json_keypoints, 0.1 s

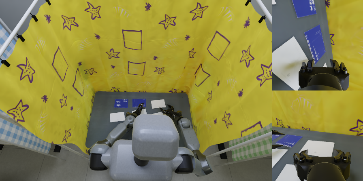R 563 -226 42, 74 48 -47, 47 -87 -15, 89. L 559 -14 47, 78 -33 -53, 50 -19 84, 59. Camera -106 15 1444, 52 2 -86, 4 -100 -1
{"right": {"points": [474.2, -284.0, 98.5, 537.1, -178.8, 50.2, 588.7, -273.1, 34.2]}, "left": {"points": [465.3, 25.7, 111.5, 578.3, -21.7, 80.8, 538.7, -6.7, 14.0]}}

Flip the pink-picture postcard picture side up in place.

{"right": {"points": [474.3, -283.9, 98.6, 536.9, -178.5, 50.2, 588.8, -273.2, 34.1]}, "left": {"points": [464.8, 12.4, 116.2, 574.8, -42.6, 86.7, 540.5, -16.9, 19.3]}}
